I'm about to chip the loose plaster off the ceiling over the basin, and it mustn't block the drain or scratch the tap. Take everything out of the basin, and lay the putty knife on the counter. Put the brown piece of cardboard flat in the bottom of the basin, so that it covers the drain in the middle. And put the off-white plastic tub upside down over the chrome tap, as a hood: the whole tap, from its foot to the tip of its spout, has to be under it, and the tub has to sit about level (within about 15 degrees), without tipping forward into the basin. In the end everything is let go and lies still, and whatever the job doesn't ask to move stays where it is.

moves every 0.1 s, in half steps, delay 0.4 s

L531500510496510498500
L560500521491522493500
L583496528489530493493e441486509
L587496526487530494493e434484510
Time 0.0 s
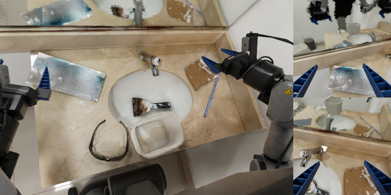C565 R605628349462559571588499548101e639614242 L454627312505526596600499495101e488621195

L597500517482532496492
L601498516482534496500
L599498512482534496494
L598500506482532498500
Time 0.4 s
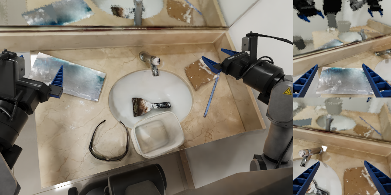C565 R605628349462559571588499548101e639614242 L467627316521532592598493481097e482620197

L597500499482532500494
L597500495480532502495e458478551
L596502489479532506493e451472553
L593506483479532510495
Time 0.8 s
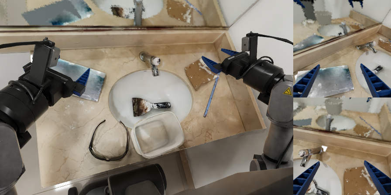C565 R605628349462559571588499548101e639614242 L487627318542543580591485460090e473618205

L589506478479532510494
L587504476480530512500e466464564
L584506472482530514494e464458564
L578510467484530518495
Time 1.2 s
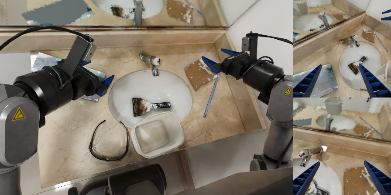C565 R605628349462559571588499548101e639614242 L506628316557554562580479444082e466614215

L573512464484530520494
L571510464484528520500e497458576
L565512461485528522494e495452574
L555516460489528527495
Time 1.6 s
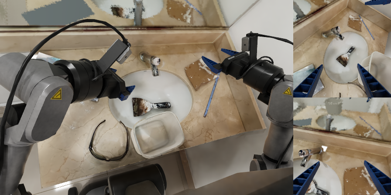C565 R605628349462559571588499548101e639614242 L523630311562567540569476432076e461607228

L549518458491526527493
L549518459493526527495e522454569
L539520460494524530494e516440568
L531522463496524530500
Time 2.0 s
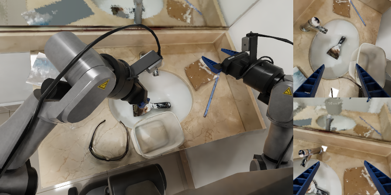C565 R605628349462559571588499548101e639614242 L537633303557580520558477422069e462600243

L522522466499522528494
L518522470499520526500e528448550
L509520475501518524495e527450543
L507518479502516520500
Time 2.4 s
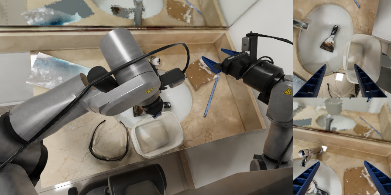C565 R605628349462559571588499548101e639614242 L546637294542590506548483414062e467591256

L506510487501508512500
L502504496e507488509
hold
hold
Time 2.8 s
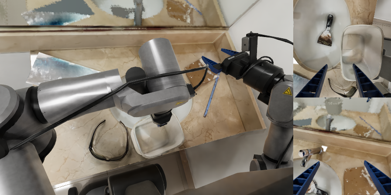C565 R605628349462559571588499548101e639614242 L549641288526597501539491408056e472583265

hold
hold
L504522500500500500495
L510542501500502500495
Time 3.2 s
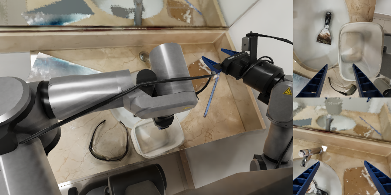C565 R605628349462559571588499548101e639614242 L549642287523597501537492407055e474581267

L512556497498502500492e509500505
L514556498498502500494e511492507
L508554501500502504491
L512554499500502502494
L515554496500502500492
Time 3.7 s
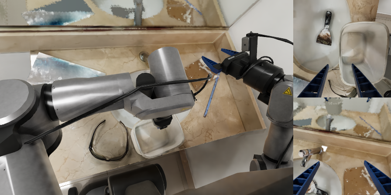C565 R605628349462559571588499548101e639614242 L551647288523597501537492407050e475582267

L513556495500502502494e517502506
L509534495e513490510
L500508500
hold
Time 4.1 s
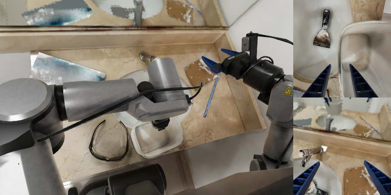C565 R605628349462559571588499548101e639614242 L553658288522598501536493407040e478583268

hold
hold
L502500500500500500464
L502500500500500500464
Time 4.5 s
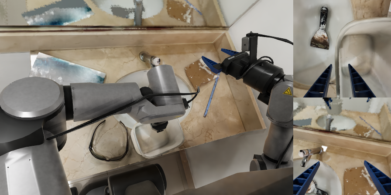C565 R605628349462559571588499548101e639614242 L554664288521598500535493407036e480583269

L502500500500500498477
hold
hold
hold
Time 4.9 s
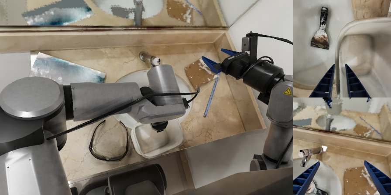C565 R605628349462559571588499548101e639614242 L554664288521598500535493407013e480583269

L498476502
L498452504
L501434510
L501434512e498442520
L501460510e498454516
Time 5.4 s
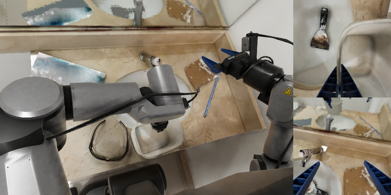C565 R605628349462559571588499548101e639614242 L554663288522598500535492407004e480582269

L497486508
hold
hold
hold
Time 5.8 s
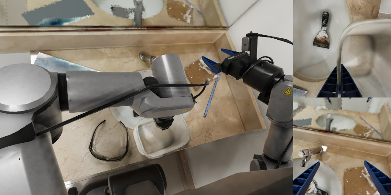C565 R605628349462559571588499548101e639614242 L554652289522597500535492407004e478576271

hold
L477476511500508498496
L451456520501518494496
L434440532501520490496
L430438530501522490496e434448476
L428436530503522490496e439446473
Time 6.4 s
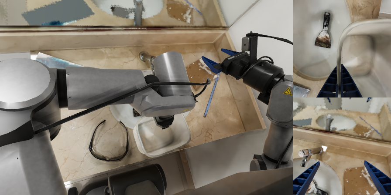C565 R605628349462559571588499548101e639614242 L553651289522597500534492406004e477573271

L428436532503522490496
L428438530503518488496
L428440528503516488496
L431452518505510489496e454464460
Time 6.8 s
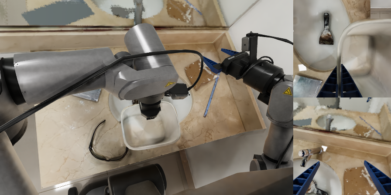C565 R605628349462559571588499548101e639614242 L540640293528596495517490402004e465565267

L438462513508504487496e451466454
L439474507512496487496
L443482501512492487496
L444488493514488486496
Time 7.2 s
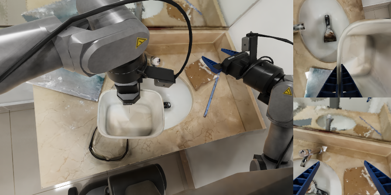C565 R605628349462559571588499548101e639614242 L526627298535593493501492400004e455558260

L449492492516484484496
L447498486516482484496
L450502484516480484496
L448506482516478484496
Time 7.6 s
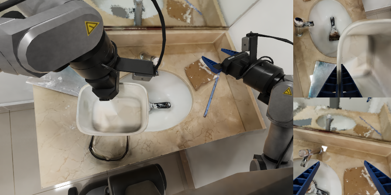C565 R605628349462559571588499548101e639614242 L514622300544590502503500400004e445554248

L450508478516476482496
L450514476516474482496
L451518472516472484496
L459518473512476485496
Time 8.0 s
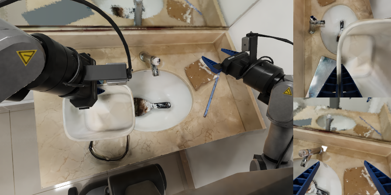C565 R605628349462559571588499548101e639614242 L504621298553582519517512402004e436551230

L465518474510478487496
L470516480509480489496
L472518479507482491496
L478514481505484491496
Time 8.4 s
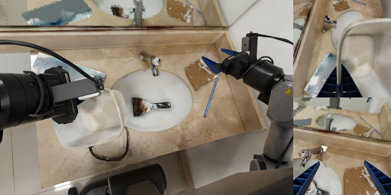C565 R605628349462559571588499548101e639614242 L496622295558572538534521408004e433545213

L482514482505486491496
L484512484505488493496
L482514484503486492496
L478516481507482489496
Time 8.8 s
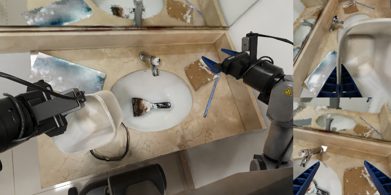C565 R605628349462559571588499548101e639614242 L490625290558563552549525416004e434540204

L473522475512478485496
L466528468514472482496
L458532463516464480496e501554442
L457536459517462478496e507574422
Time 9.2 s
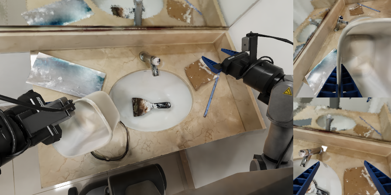C565 R605628349462559571588499548101e639614242 L486627288556556561557527422004e434539201

L455534458521462478496e516584413
L459538459519464478496
L466532464519468478496
L468534462518470480496
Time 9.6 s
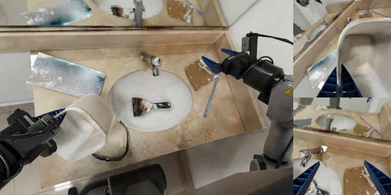C565 R605628349462559571588499548101e639614242 L481631283550543575572527436004e435545195

L470536462518468482496
L474538463518468482496
L474536463518470480496
L476536463520470480496
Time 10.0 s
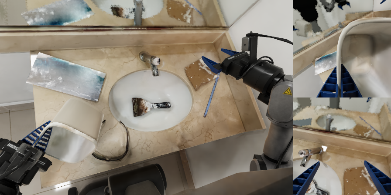C565 R605628349462559571588499548101e639614242 L473637275535524590589522460004e440562180

L478536467520468482496e572584470
L483534472516472482496e567574478
L483528474516476486496
L484524478513480489496
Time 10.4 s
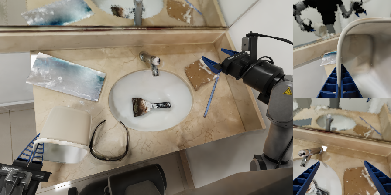C565 R605628349462559571588499548101e639614242 L467645268516508598598513483004e449578170

L490522483511482489496
L495512491509490493496
L500504498504496496496
hold
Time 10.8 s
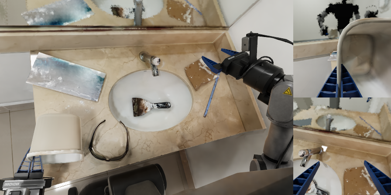C565 R605628349462559571588499548101e639614242 L463651262498495600600503502004e461592167

hold
hold
hold
hold
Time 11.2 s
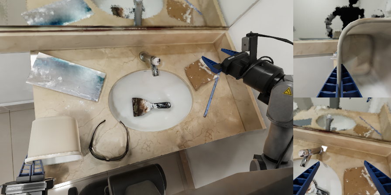C565 R605628349462559571588499548101e639614242 L462653260491491599600498509004e466597167

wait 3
L500510500
L500518500
L502520500
L500510500
L500508500
L500512500
L502514502
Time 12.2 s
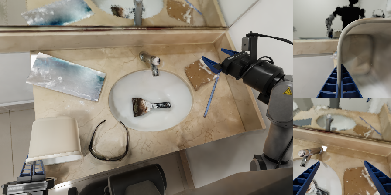C565 R605628349462559571588499548101e639614242 L462655260491491599600498509004e467599168

L502514502e516512500
L502512502e516510500
L496508498498498502530
L496504498498500502530
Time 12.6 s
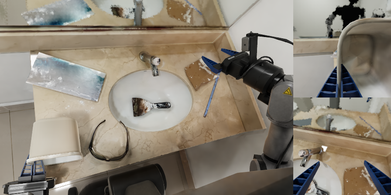C565 R605628349462559571588499548101e639614242 L462657260491491599600498509004e468600169

L498502500498500500523
L498502500498500500505
L496502498
L496504498
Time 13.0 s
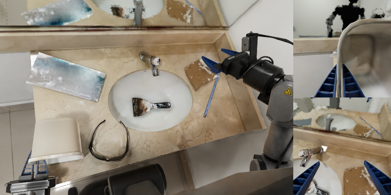C565 R605628349462559571588499548101e639614242 L463659261491490599600498509019e470602170

L496502498
L498502500
hold
hold
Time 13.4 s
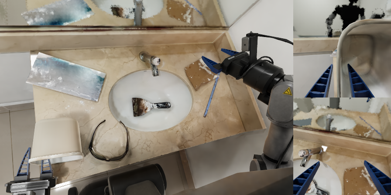C565 R605628349462559571588499548101e640614242 L463659261491491599600498509033e470602170

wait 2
R489512493499490494493 L502500482
R476526485495480487493 L504500466
R466536478492474481486 L508502449
R462538477492470479489e536476518 L509502445
R461542475492468479484e540472523 L509504439e529496477
R463548473493466477489 L510504437e533498476
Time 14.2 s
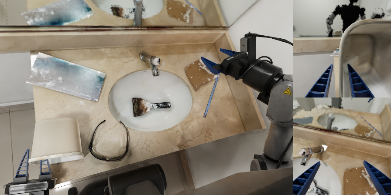C565 R604629349460560569586497552097e641613243 L462659259491491599600498509033e470601169

R463552469493466477486 L502502450
R468554468493466477491 L502500468
R474560465491466477490e523474527 L502500484
R476564463491466477494e525472529 L501500492
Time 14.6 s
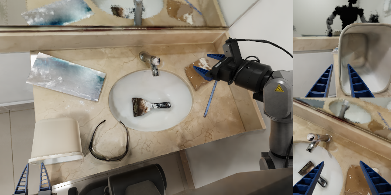C565 R596637344457570557572489569079e646609246 L464659248491491599600498508033e473600165

R483570460493464477493 Le517504496
R485574458493464477500 Le519504494
R489578454493466477500
R492580453493468477500
